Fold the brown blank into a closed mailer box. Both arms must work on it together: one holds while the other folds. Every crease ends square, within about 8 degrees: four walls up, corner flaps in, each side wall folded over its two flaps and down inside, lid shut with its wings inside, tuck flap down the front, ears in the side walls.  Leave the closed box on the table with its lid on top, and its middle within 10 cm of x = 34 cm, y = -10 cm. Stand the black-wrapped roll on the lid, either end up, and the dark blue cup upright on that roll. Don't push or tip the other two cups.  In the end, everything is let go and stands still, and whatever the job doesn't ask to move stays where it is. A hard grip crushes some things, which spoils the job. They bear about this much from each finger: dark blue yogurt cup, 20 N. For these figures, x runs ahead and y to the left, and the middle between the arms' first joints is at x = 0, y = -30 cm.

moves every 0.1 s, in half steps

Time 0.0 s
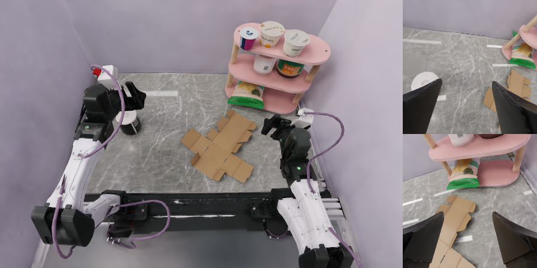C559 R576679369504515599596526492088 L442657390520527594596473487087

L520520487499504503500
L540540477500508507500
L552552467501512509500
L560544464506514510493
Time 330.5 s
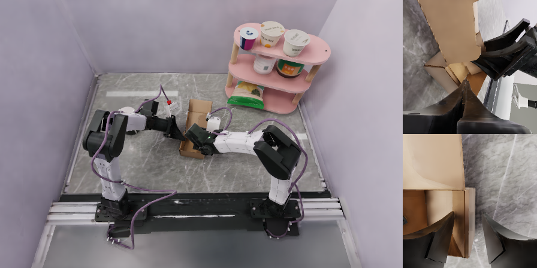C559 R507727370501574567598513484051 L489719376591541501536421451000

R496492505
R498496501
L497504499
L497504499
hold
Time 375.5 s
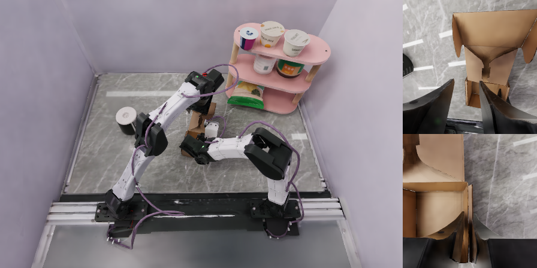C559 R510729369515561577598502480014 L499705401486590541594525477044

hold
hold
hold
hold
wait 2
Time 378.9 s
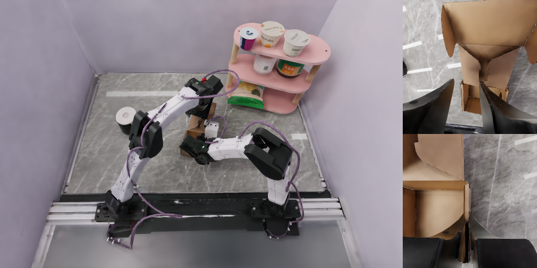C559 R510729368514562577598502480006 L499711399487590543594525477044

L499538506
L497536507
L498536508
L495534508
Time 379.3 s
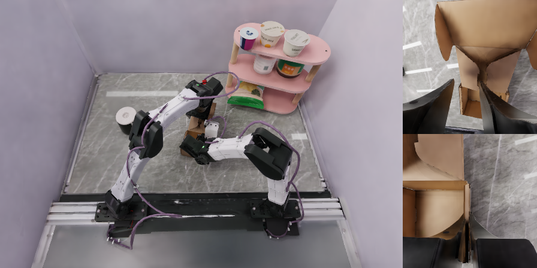C559 R510729368514562577598503480006 L499713399487589543594524477044

L495536508
L495538508
L497536507
L496530505
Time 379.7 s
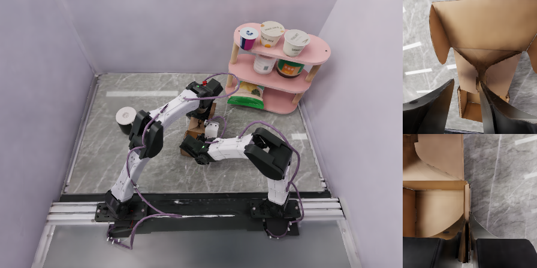C559 R510729368514562577598503480006 L499715400488589543594524477044

L496528505
L493528504
L492528503
L492528503
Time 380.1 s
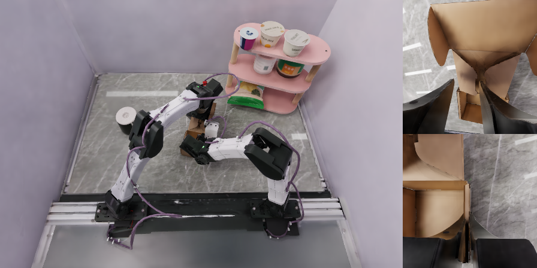C559 R510729368514562577598503480006 L500716400488589543594524476044

L492524503
L495514503
L498510504
L497510502
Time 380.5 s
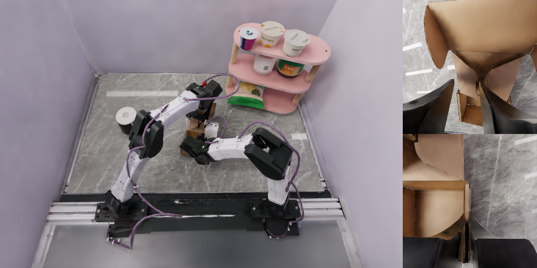C559 R510729368514562577598503480006 L499717400488589543594525476044

L497510499
L497508499
L497508499
L497508499
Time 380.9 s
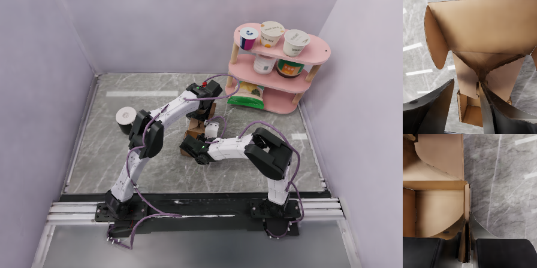C559 R510729368514562577598503480006 L499717400487589544594525476044

L497506499
L499506498
L499506498
L499506498
L499506498
L499506498
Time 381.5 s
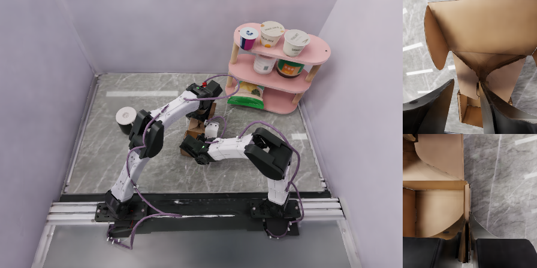C559 R510729368514562577598503480006 L499718401487589544594526476044

L499504498
hold
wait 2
L496502500
L491504501496498500500
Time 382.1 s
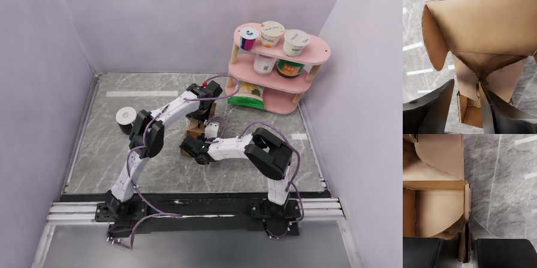C559 R510729368514562577598503480006 L499718401487589543594526476044

L487502501
L485500502
L486492500496498500495
L486486497497500499495
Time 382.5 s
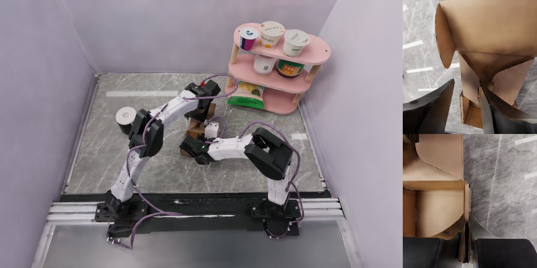C559 R510729368514562577598503480006 L496719401485589542594526478042

L487480494497500499485
L486476497499502498488
L483478496499502498477
L482478497500502496485
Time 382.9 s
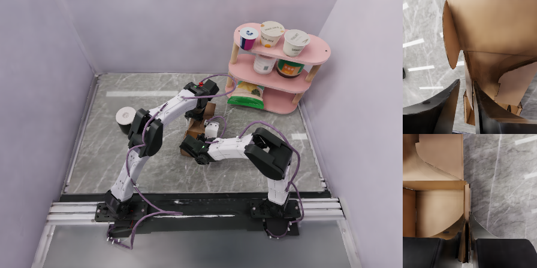C559 R510729368514562577598503480006 L494720401483590541593528477020

L485476498500502496490
L497472499498500478494
L509464504499498461494
L509462504498500456486
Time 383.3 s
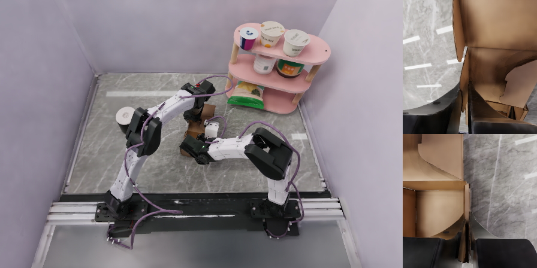C559 R509729369514562577598503480006 L493722401488592537595521477006

L508458505499500458490
L508456505502502470500
R505502497 L508458505504502481500
R505502497 L508458505506502487500
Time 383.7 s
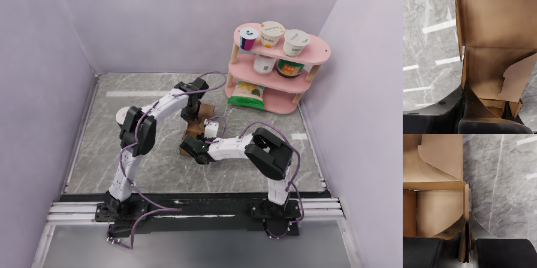C559 R509729369513562578598504480006 L492722401497594534597511478001

R505502497 L508458505507502488500
R505502497 L508458505507502488514
R503502498 L506460506508502490509
R503502498 L503466505507500493507
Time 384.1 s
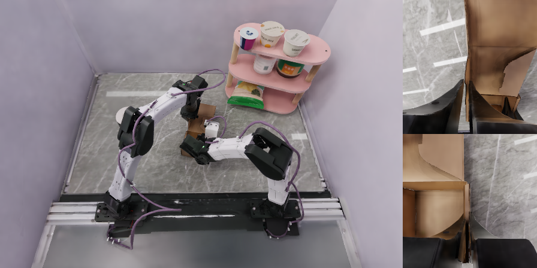C559 R510729368515562577598502480006 L493717401501593536597508478010

L505484504504500495500
R495498503 L506504498
R495498503 L507518496
R495500503 L505518497
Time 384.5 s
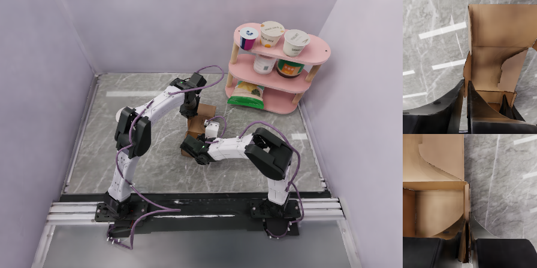C559 R510729368515562577598501480006 L493714402503592538597506478009

R495500503 L505516497497502502517
R496498505 L503516498498500501517
R497500502 L502514499498500501513
R497498502 L500514500
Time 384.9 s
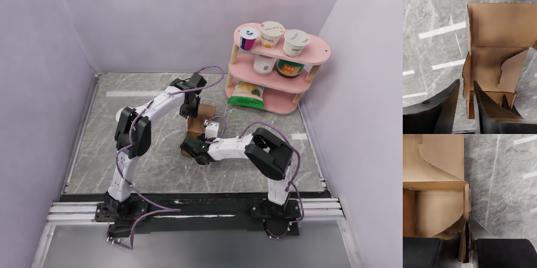C559 R510729368515562577598502480006 L493715402503592538597506478025

R497500502 L500510500
L500510500
L500508500
L500506500
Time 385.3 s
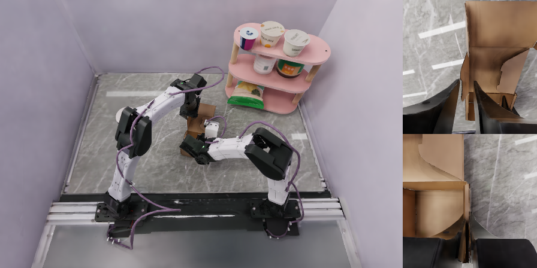C559 R510729368514562577598503480006 L493716402503593537597506478025

hold
hold
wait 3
L503502501503500512505
L507506500505500523505
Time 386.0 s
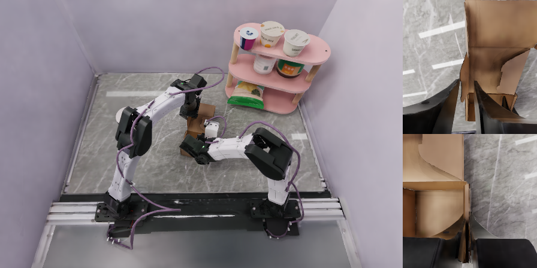C559 R510729369514562577598503480006 L493717402501593537597508478028

L507506500508500528507
L511496498511500531500
L502484496510500522496
L495476503508498516500
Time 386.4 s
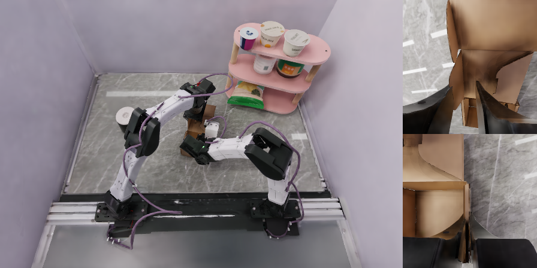C559 R510729368514562577598503480006 L496720401492592539595519476030

L489478505506496510500
L489478505504496507500
L490482504503496505500
L492482503503496505500
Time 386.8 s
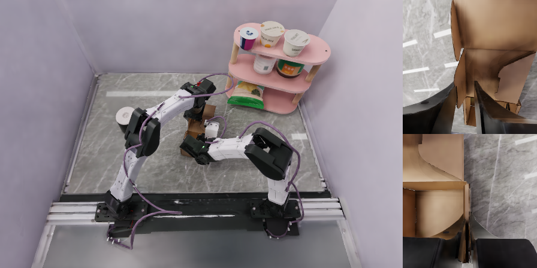C559 R510729368514562577598503480006 L495719401490591540595521476027

L493484504505496504485
L497490502504498502485
L497496499501500502489
hold
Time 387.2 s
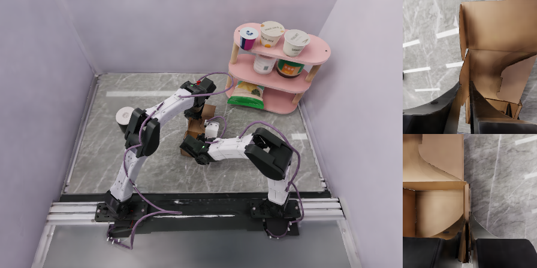C559 R510729368514562577598503480006 L494718402488590541595523478013

hold
L503498498
L503498501502500499487
L503498501502500499487
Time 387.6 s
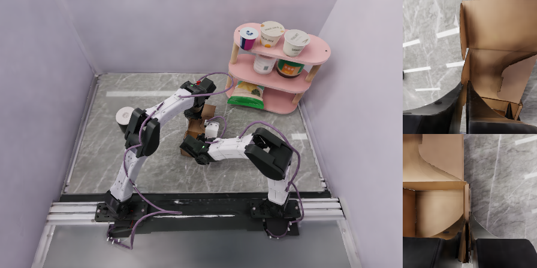C559 R509729369514562577598503480006 L494718402487590541595523478004

L503498501502500499493
R503502498
R505502497
R503502498
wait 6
L498498501500500500514
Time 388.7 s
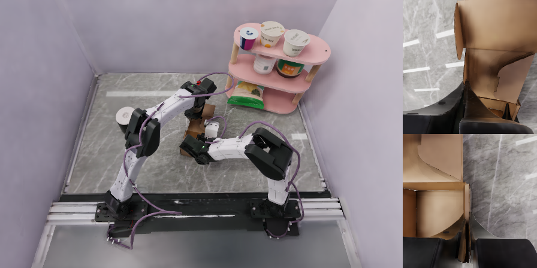C559 R509729369514561578598504480006 L494718402488590541595523478002

L498498501500500500514
L498498501500500500512
R496498500
R494498502
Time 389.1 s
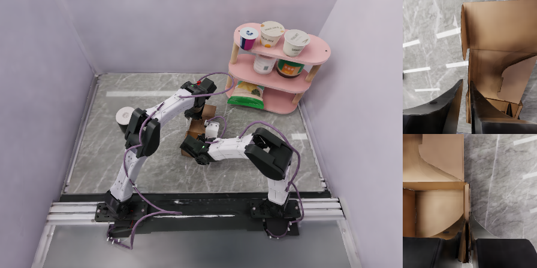C559 R510729368515562577598501480006 L494718402488590541595523478014

R494498502
R495498503
R495498503 L500500500499500498515
R494498502 L500498500499500498515
R494498502 L500500500499500498511
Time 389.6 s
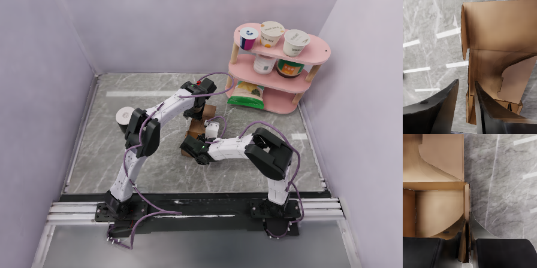C559 R510729368515562577598501480006 L494718402488590541595523478028

R494498502
R495498503
R495498503
R495498503
R497498502
R496498500
